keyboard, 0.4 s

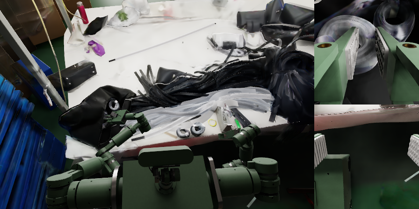R 430 1139 475, -4 96 29, 100 2 5, 85. L -381 1202 651, -77 58 27, 34 0 94, 18. Camera 1277, -1 84 54, 100 1 0

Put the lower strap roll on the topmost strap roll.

L> d8 r5 w5 x18
